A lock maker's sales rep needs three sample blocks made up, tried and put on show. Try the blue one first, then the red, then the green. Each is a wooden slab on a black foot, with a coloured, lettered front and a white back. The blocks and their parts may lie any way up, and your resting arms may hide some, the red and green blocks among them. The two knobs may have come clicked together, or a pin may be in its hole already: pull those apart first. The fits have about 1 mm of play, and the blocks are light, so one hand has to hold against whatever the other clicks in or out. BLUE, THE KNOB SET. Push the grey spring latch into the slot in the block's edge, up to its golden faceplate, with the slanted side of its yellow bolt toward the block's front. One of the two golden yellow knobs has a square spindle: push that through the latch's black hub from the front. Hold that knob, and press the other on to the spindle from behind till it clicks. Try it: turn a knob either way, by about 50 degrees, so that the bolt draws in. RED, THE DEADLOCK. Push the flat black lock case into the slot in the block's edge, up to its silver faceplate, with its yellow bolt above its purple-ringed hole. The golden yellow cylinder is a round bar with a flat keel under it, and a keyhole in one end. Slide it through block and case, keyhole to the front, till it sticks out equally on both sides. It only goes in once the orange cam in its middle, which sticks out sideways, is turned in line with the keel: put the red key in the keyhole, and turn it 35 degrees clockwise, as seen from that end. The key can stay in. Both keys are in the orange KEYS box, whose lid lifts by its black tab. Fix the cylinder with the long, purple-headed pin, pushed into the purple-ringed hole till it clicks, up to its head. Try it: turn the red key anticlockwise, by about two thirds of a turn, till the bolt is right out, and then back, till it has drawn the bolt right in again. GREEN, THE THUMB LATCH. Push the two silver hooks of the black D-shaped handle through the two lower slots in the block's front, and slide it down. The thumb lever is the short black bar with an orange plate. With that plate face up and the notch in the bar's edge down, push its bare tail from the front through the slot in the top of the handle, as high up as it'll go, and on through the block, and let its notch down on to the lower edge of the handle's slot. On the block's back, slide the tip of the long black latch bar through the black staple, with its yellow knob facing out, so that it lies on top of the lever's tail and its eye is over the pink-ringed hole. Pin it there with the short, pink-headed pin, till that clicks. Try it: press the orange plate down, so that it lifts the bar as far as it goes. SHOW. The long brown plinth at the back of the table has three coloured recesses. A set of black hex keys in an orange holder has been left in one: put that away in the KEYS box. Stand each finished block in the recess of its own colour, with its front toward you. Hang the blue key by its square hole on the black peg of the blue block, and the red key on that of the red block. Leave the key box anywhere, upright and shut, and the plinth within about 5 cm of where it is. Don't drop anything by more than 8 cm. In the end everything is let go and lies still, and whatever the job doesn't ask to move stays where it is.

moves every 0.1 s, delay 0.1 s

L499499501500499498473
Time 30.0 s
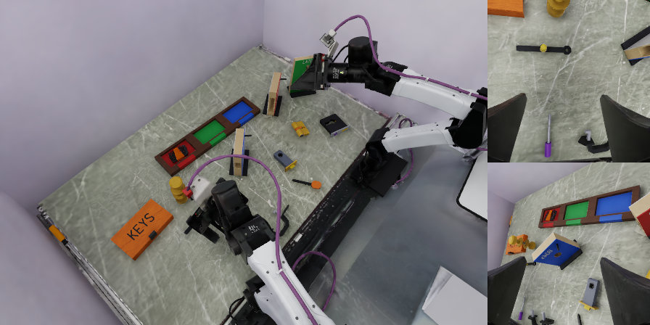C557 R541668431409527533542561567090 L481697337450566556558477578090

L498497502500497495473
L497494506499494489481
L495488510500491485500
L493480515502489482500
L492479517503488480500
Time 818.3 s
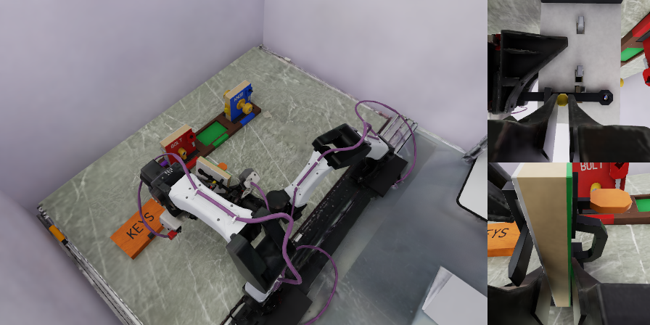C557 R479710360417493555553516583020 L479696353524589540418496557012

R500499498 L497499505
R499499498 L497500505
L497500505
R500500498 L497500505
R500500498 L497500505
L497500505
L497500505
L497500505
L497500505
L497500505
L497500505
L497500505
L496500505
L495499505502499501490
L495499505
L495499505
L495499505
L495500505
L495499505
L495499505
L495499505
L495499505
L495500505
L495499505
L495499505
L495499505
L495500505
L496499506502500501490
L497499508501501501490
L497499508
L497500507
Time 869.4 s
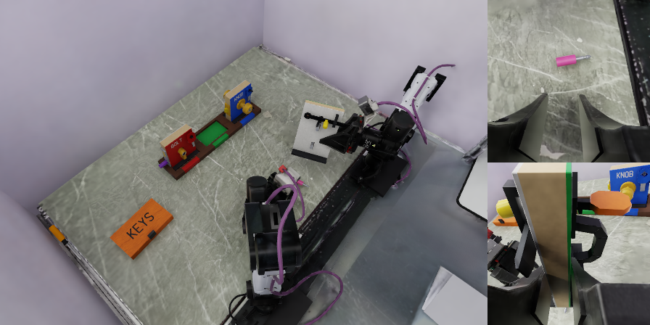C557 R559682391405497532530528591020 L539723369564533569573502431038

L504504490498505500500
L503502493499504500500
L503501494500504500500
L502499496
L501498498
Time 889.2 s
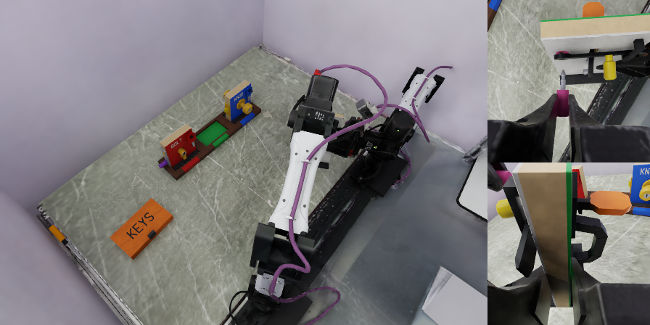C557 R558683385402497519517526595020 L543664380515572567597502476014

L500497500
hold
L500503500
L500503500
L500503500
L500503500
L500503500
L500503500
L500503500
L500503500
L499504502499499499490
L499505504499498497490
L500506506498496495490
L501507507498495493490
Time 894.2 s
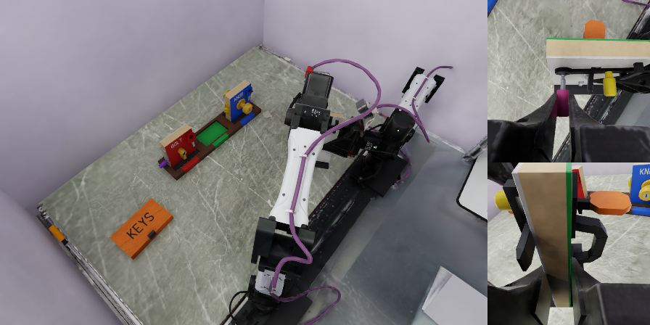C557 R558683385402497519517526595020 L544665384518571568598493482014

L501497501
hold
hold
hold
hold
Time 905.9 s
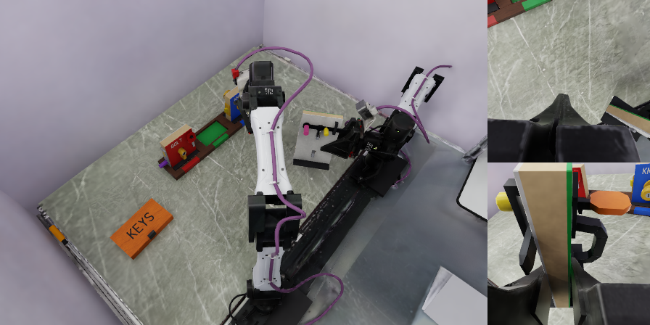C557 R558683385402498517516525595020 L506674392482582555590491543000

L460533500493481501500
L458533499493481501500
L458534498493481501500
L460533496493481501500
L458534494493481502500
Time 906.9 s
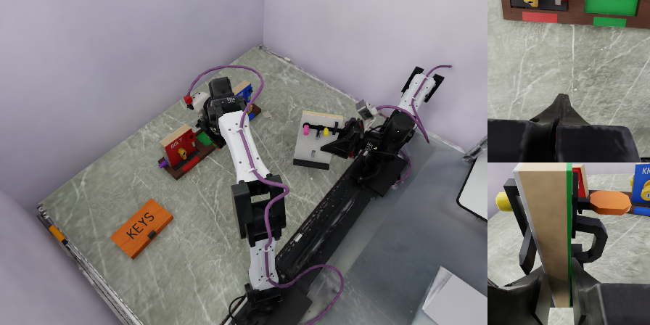C557 R558683385402498517516525595020 L479690388463586536564495577000

R492492492505500498490 L488517496495494501500
R483485482508499497490 L493515497495496501500
R477474475509498498490 L495513497495498501500
R476466474506498501490 L495514496495498501500
R473467470505496502490 L495514496494498501500
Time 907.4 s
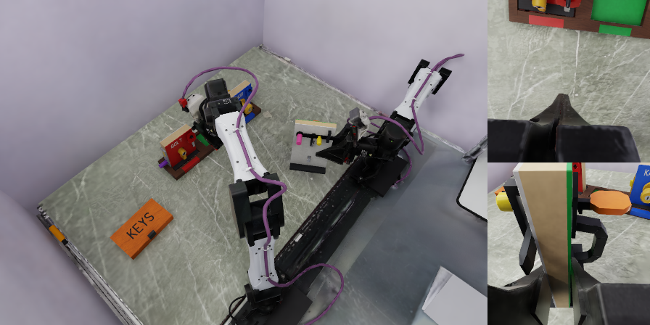C557 R554685380402504518518510598020 L477692388461585535560495580000

R471472469505496502490 L496513496495499501500
R469473469505497502490 L497509497496499500500
R467478467506497501490 L498503497
R466481467505496502490 L499498497
R466484468505497502490 L500498497
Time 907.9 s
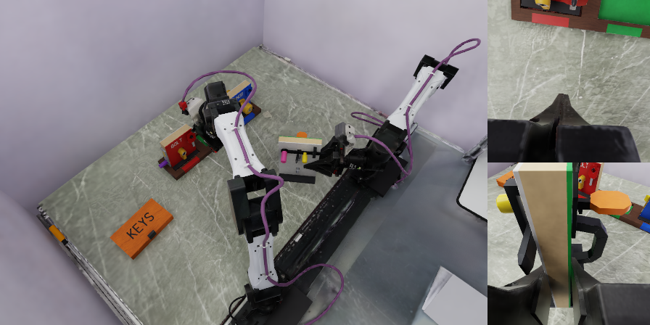C557 R543684368401509515514494599020 L475695388460586531559499581000

R465489470505497502490 L500498498
R465492470504497502490 L501498499
R465493471504497502490 L501497500
R465496473503497503490 L500497500
R465499474503497503490 L500497501
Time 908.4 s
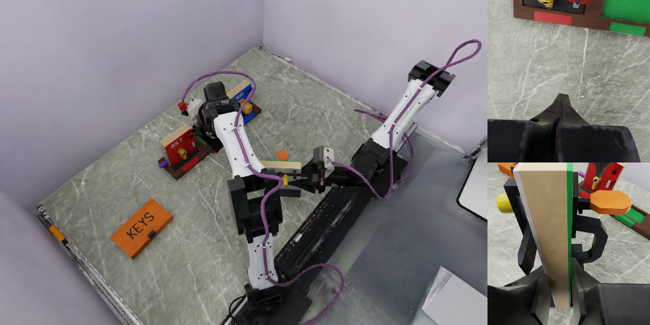C557 R531690357402514513510481598020 L475696387460587529559500581000

R465500475503497503490 L500497502
R464502478502498503490 L500497502
R463501479502499504490 L500497502
R465499482500500505490 L500497502
R460495490498504508490 L500497502
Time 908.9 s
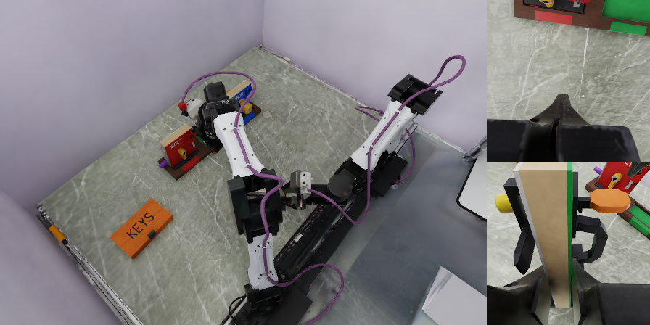C557 R519701349402518512506471595020 L475696387460587529559500581000

R456489498496507510490 L500497502
R458483502494508511490 L500497501
R457478509492511513490
R457475513491513514490
R457475516490515515490
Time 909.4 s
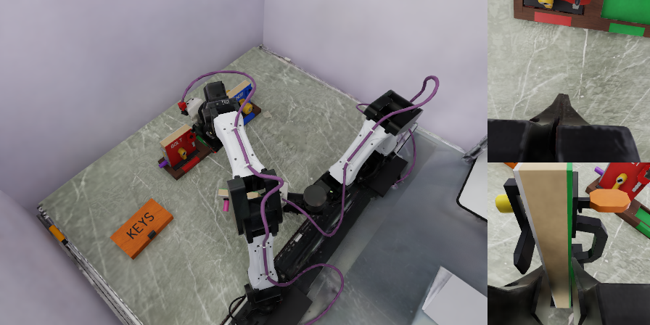C557 R505707349403516519514471595020 L475695387460587530559500581000

R457477523491517515490
R459480528491518515490
R461481529491517515490
R463483531491517516490
R465484532490517516490
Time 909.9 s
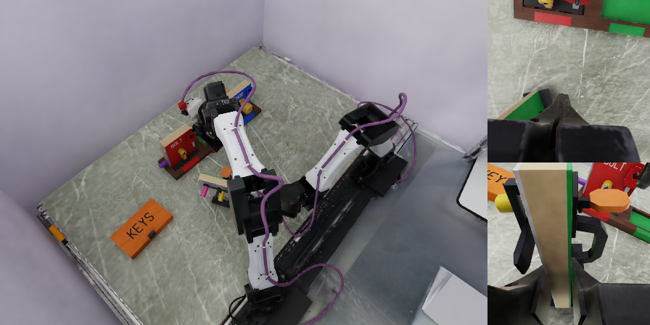C557 R490708357407508535533479592020 L475695387460587530559500581000

R468484531491516516490
R471486530491515515490
R476487527492513514490
R479488523492511513490
R484486517493509512490
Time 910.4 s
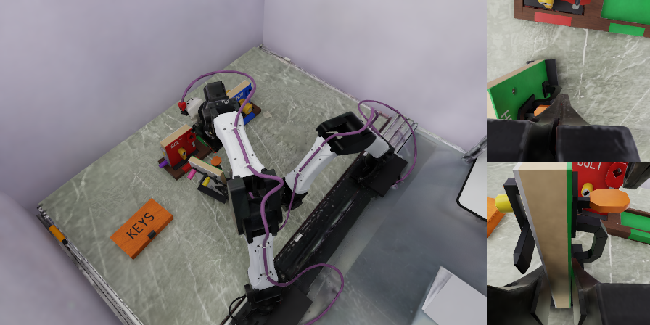C557 R479712369414502551550487586020 L475695387460587530559500581000

R488487512494507511490
R490487508495505510490
R491488506495504510490
R492488505496503509490
R494490505497502507490
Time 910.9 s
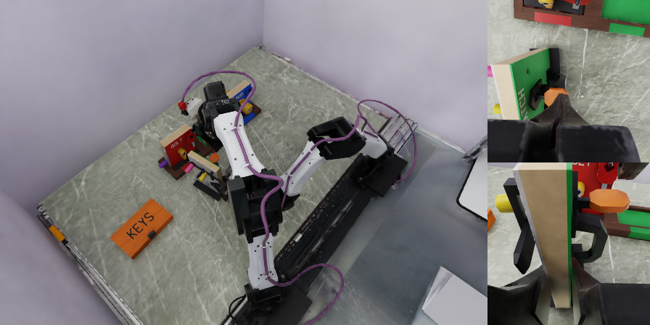C557 R476715373417499556556493582020 L475695387460587530559500581000

R495492504497502506490
R495492503498501504490
R495493502498501504490
R496495502499501503490
R496496502499501503490
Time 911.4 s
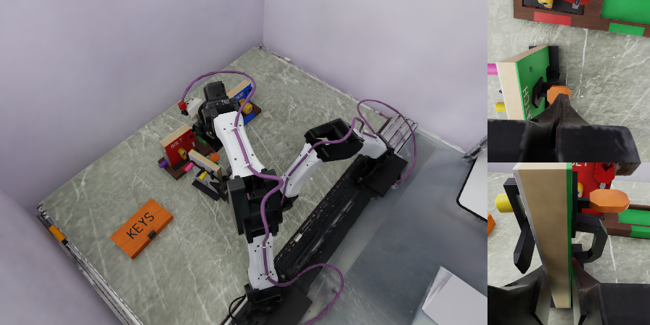C557 R475715373418497558558496582020 L475695387460587530559499581000

R496497501
R496497501
R496497501
R496496501
R496496501
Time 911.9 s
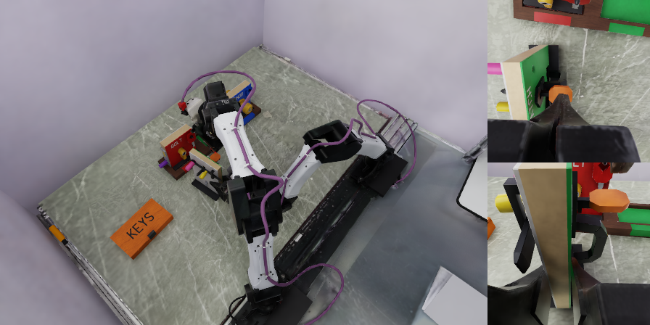C557 R475716374419496559559499581020 L475695387460587530559499581000

R496496501
R497497501
R497497501
R498497501
R498497499
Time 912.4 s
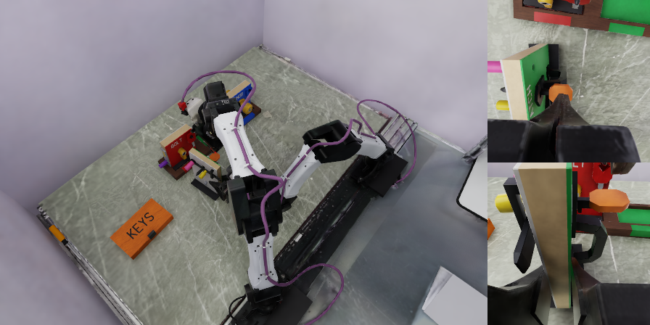C557 R475716374419496559559499581020 L475695387460587530559499581000

R499497499
R499497498
R499497498
R499497498
R499497498
R500497499
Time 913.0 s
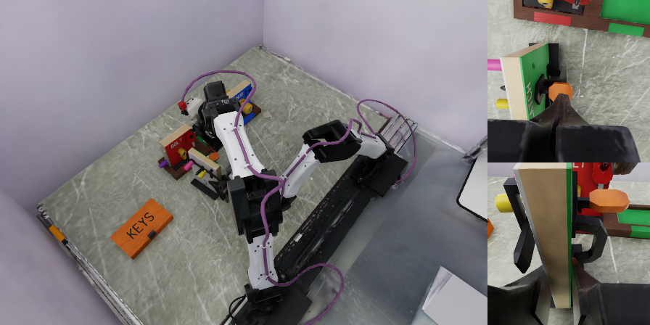C557 R474716374419496559559498581020 L475695387460587530559499581000

R500497499
R500497499
R500498499
R500498499
R500498499 L501503500
R500498499 L502505500500500501500
R500498499 L503510499
R500498500 L503514498501501502500
R500498500 L502517498
R500498500 L501517500
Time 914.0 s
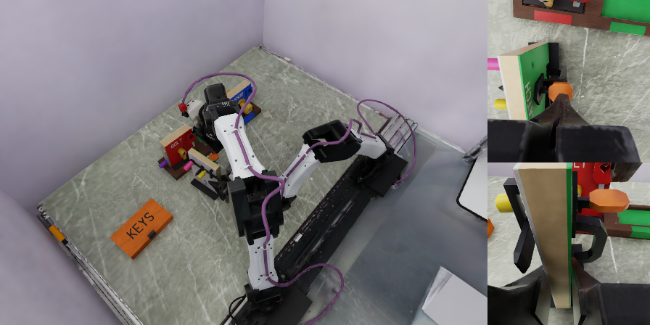C557 R474716374419496559559498581020 L476697386460587530559499581000

R500498500 L499511503
R500498500 L499511503
R500498500 L500511502
R500498500 L500511501
R500498500 L501512500
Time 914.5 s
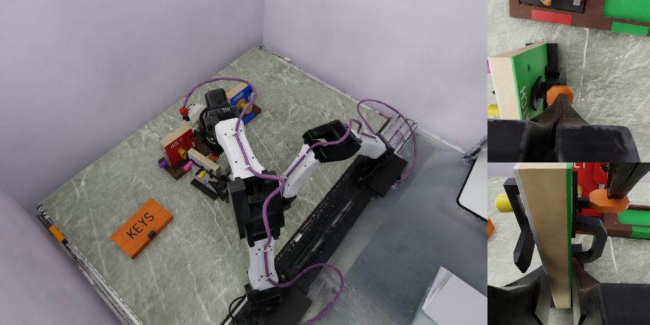C557 R474716374419496559559498581020 L476700387460586532559498581000

L500513500
L501513499
L501512499
L501510498
L501509498
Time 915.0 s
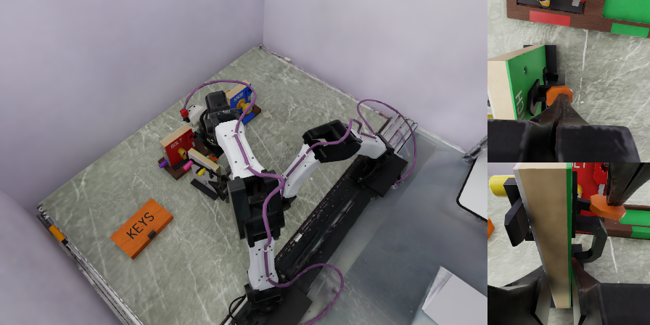C557 R474716374419496559559498581020 L476701387459585532559497581000

L501509497
L501509497
L501509497
L501509497
L501509497497500501500
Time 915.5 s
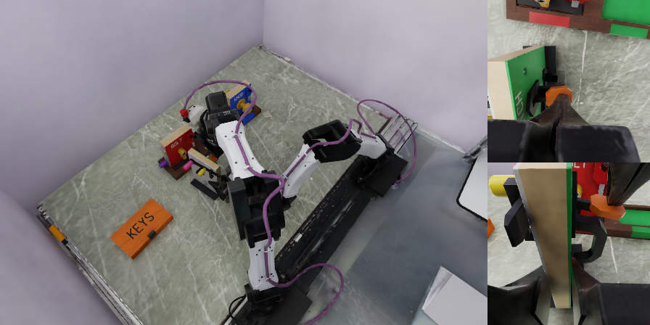C557 R474716374419496559559498581020 L475701387459585533559497581000

L501509497497500500500
L501508497496500500500
L501508497497500499500
L501508496497500499500
L501508497497500499500
L501508497497500499500
L501507497497500499500
L501507497497500499500
L501507497497500499500
L501507497497500499500
L501507497497500499500
L501506497
L501506497
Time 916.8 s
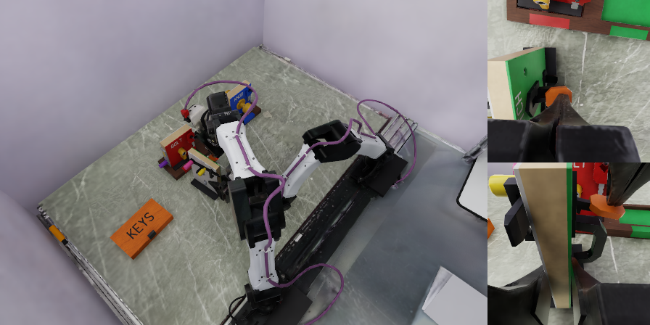C557 R474716374419496559559498581020 L475702388458584534559497581000

L501506497
L501505497
L501505497
L501505497
L501505497
L501505497
L501505497
L501505497
L501505497
L501507497
L501508497
L501510497
L501511496497500499500
L501511496
L501511496497500499500
L501511496497500499500
L501511496497500498500
L501511495497500498500
L501511495497500498500
L502511495497500498500
L502511495497500498500
L502511495497500498500
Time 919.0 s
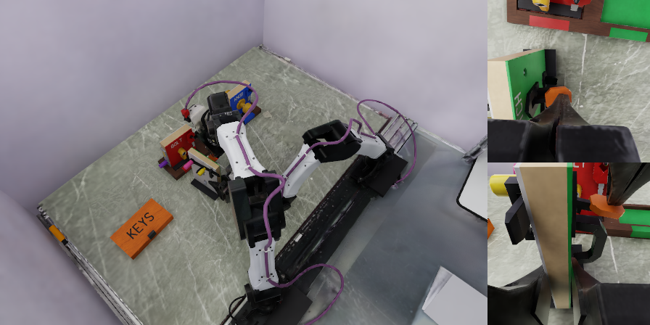C557 R474716374419496559559498581020 L475702388457584534559498581000

L502511495497500498500
L502511495497500498500
L502511495496500498500
L502511495496500498500
L502509494496500498500
L502508494497500498500
L502504495497500498500
L502500495497500498500
L502495495497500498500
L502490495497500498500
L502481496498500498500
L502473496
L502462497
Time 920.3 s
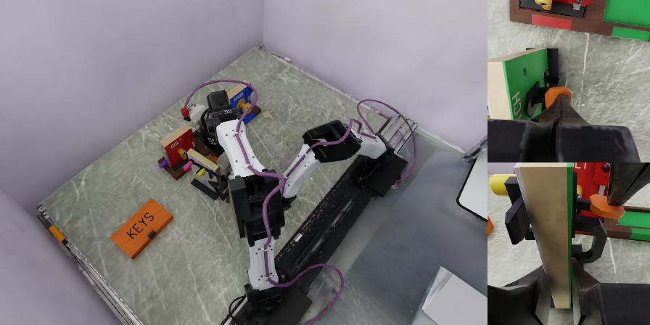C557 R474715374419496558558495581020 L475701387457585531559500581000

R500500501497500502490 L501453499
R501502501 L500451504505500500500
R501504501 L499453507508500500500
R501505501 L499463507508500500500
R501506501 L499471508508500500500
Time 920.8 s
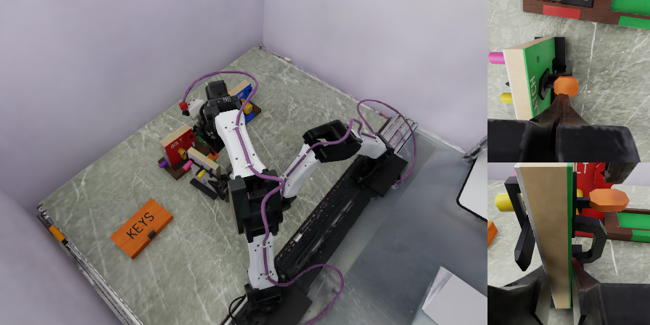C557 R474714374419494558558499581020 L476694384459588524559505581000

R501506501 L499474510509500501500
R501506501501500497490 L498474512510500501500
R501506501501500497490 L497472514512500501500
R501505501501500497490 L497472515512500502500
R501504501 L498474514512500502500
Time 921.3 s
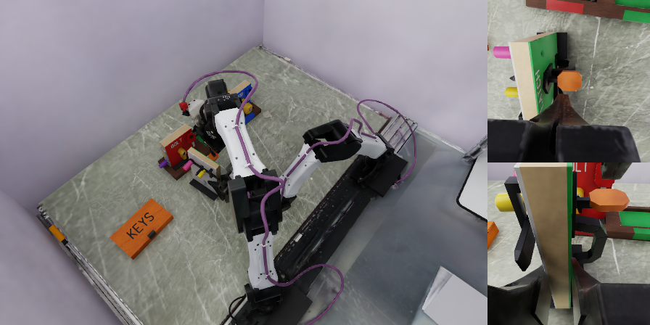C557 R474714373419495558558500581020 L476693383460589523559506581000

R501503501 L499479511510500502500
R501502501 L498484507508500501500
R501502501 L499486504506500501500
L500488502504500501500
L500492501
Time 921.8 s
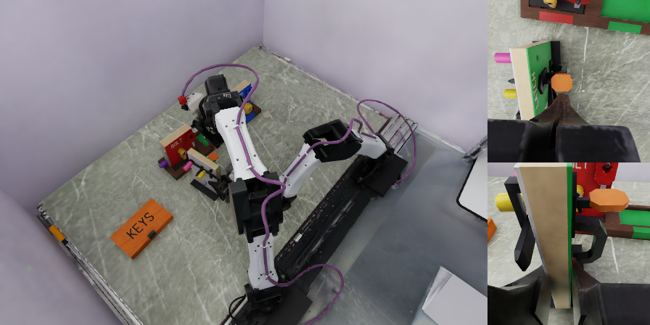C557 R474715374419496558558498581020 L476688386459586530559501581000

L500498500
L499502499
L500504499
L500504499
L500504499
L499504499
L500503499
L500503499
L500503499
L499503499
R500499500500500500517 L500503499
R500499500500500500517 L500503499
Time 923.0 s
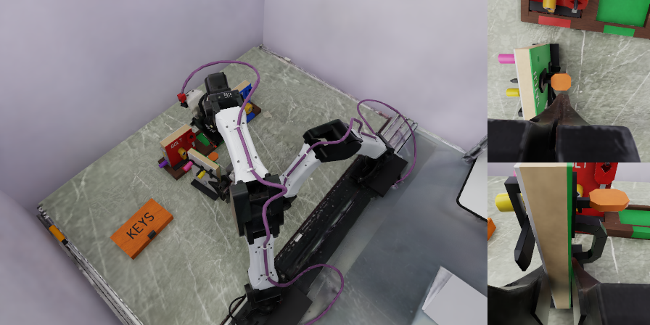C557 R474715374419496558558498581020 L476686387458585532559499581000

R500499500500500500516 L500503499
R501507500 L500503499
R501518501503500495500 L500503499
R501521501503500494500 L500503499
R501521501503500494500 L499502499
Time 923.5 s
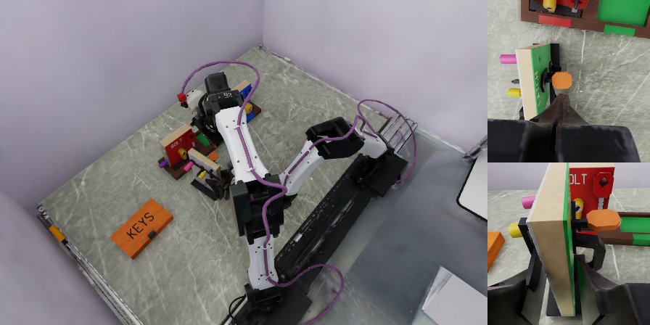C557 R474709374419493558558504581036 L476686386458585531559499581000

R501521501503500494500 L499502500
R501520501503500494500 L500502500
R501518501503500495500 L500502500
R501512500502500496500
R501505500
hold
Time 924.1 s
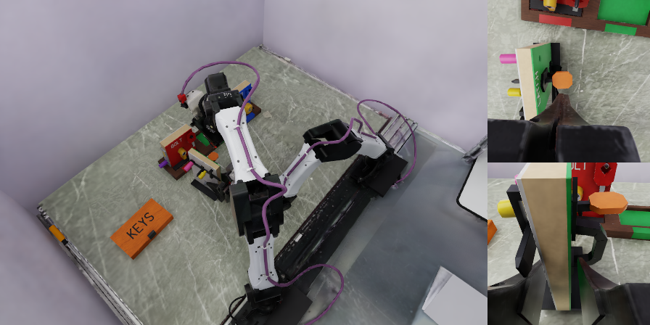C557 R474715374419496558558499581036 L476687386459586531559500581000

R500498500
R500497500
R500497500
R500497500
R500498500
R500497500
R500498500
R500498500
R500498500
R503497497
R505497494
R515494487 L500500501501500501540
R524491482500499501500 L500499501502501503540
R531485480499497500500 L499498502504502506536
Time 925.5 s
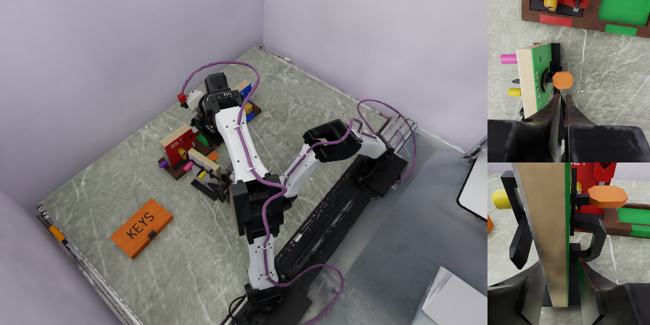C557 R476717374418497558558496581036 L476687386458585531559500581023

R533474479498496501500 L499495502507502509506
R527466491496495502500 L499487502510503512500
R521467503495494500500 L500476503514505515500
R520479510495492497500 L498469503516505518500
R519489509495489494500 L497470503517504519500
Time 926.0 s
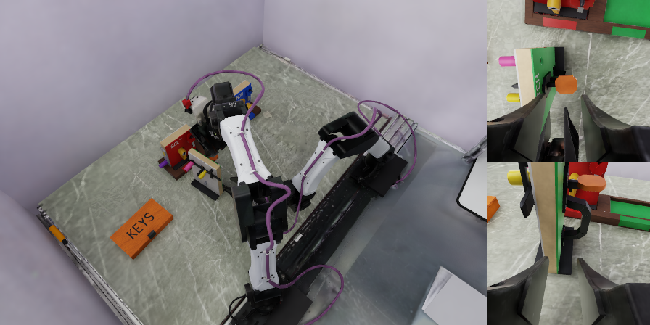C557 R488713370415501552552491585036 L476691385451581533560503580043

R523498511494488492500 L496472501517503520500
R526503510493488490500 L496474500518503521500
R524506515491490491500 L496473495519501522500
R520507520490493492500 L497471492521500523500
R508507530489499495500 L497473491522499521500
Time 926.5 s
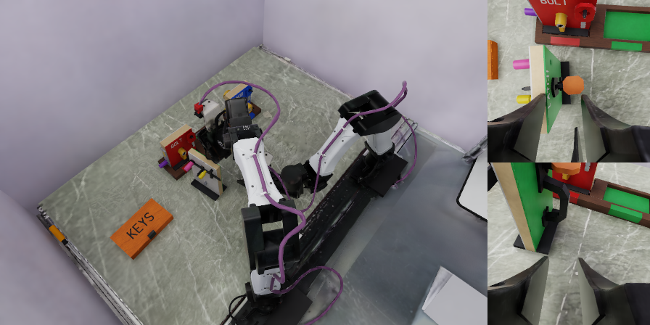C557 R498715377410515541539489591036 L476688381438564545562505578043

R498507536490503498500 L497476490521499520500
R492504532490505501500 L496479493519498517500
R490502533491506502500 L497483493517498514500
R490501534491507503500 L498486493516498512500
R488501535492508504500 L499490490514498511500
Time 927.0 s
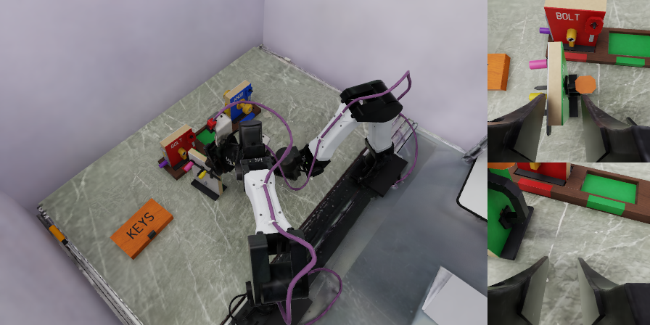C557 R498718392413523544544495590036 L476688375427543552560504580043

R488500534493508504500 L500489492512499509500
R488500527493507505500 L500486496511499507500
R488500520494505505500 L500484499510500505500
R489500515495504504500 L500486499508500504500
R489499512496504504500 L501489499506501504500
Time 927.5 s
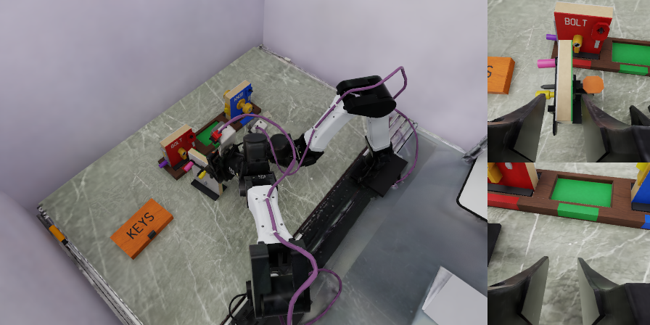C557 R497720405418524551553501585036 L475688372423533554558502582043

R489497509496503504500 L502490499505501503500
R490497508496503504500 L502491499504501503500
R491499508497503504500 L502490499504501502500
R491499508497503504500 L502490499504501502500
R491499508497503504500 L502491499503501502500
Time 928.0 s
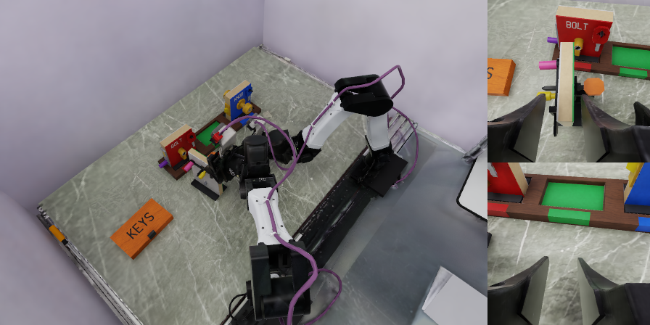C557 R496720410419525553556504583036 L475688372422531554557501582043

R491497507497503504500 L502492500503501502500
R491495504498502504500 L501495501
R491495501498501504500
R492496499498501504500
R492496499498501504500
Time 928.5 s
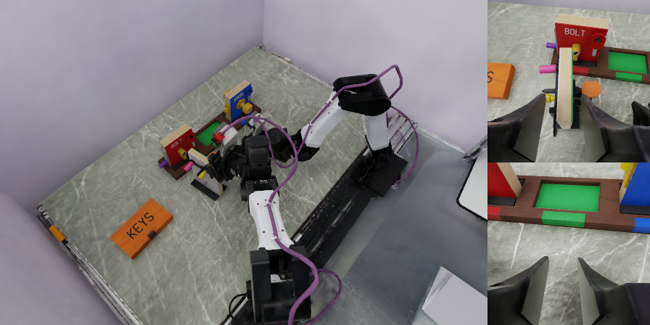C557 R496721412420525554557505582036 L476685372422527556558499582043

R492496500498501504500
R493496500499501503500
R495496500
R497497500
R499497501
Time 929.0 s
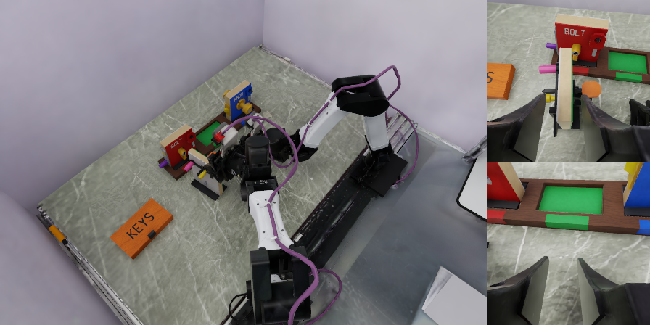C557 R494720412420524554557507582036 L476685372422527556558500582043

hold
hold
hold
hold
hold
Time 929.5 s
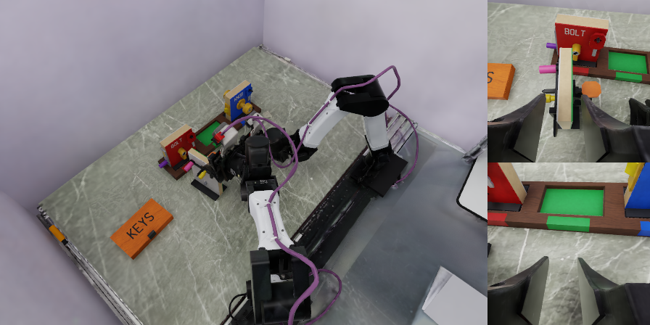C557 R493720412419524554557508582036 L476685372422527556558500582043

hold
L497503501499500499493
L493504502499500499493
L487509507499500499494
L482513513
L480515517
L482512518
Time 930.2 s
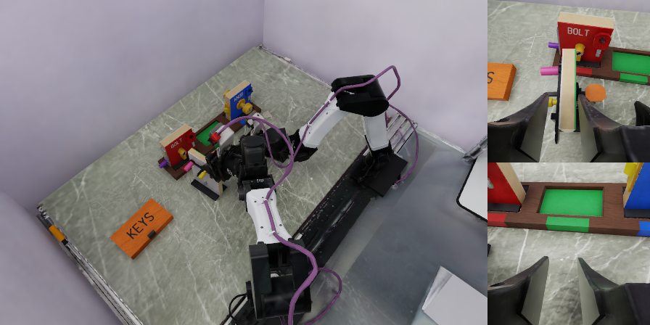C557 R493720412420523555558508581036 L472688373421529554556501583036

L486506518502502500500
L490500515503502501500
L491497514504502501500
L491497513503502500500
L489500512
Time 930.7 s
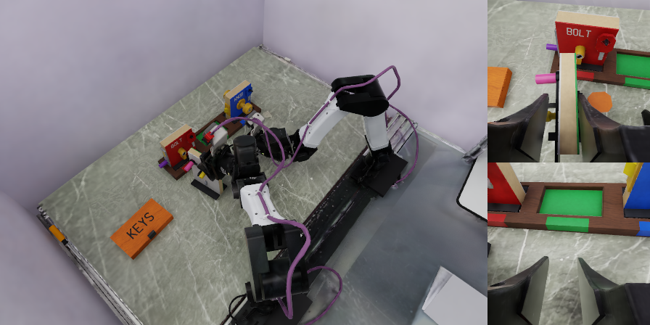C557 R493720412420523555558508581036 L469692376421529554557501582036

L489502511
L489503510
L490505509
L492506508
L493507507497501499500
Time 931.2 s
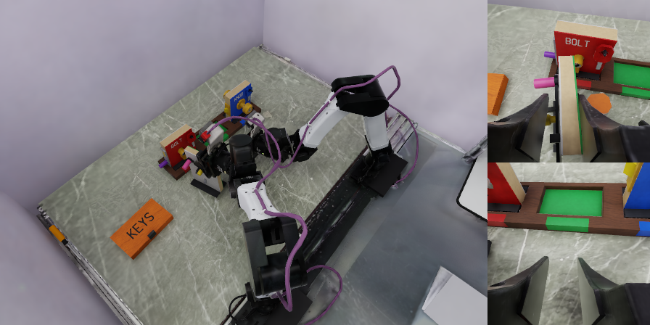C557 R493720412420523555558508581036 L466692379420526555556498583036

L495508505496502499500
L496508504496502499500
L497508504495502499500
L497508504495502499500
L497508504495502499500
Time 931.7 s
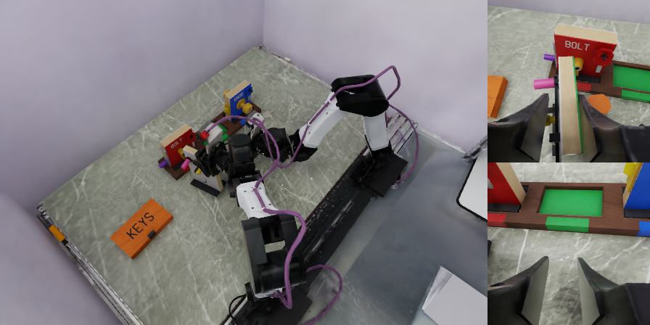C557 R493720412420523555558508581036 L465691379420525554556497583036

L498508503496502499500
L500509501496502498500
L502510500496502498500
L503509499496502498500
L503509499496502499500
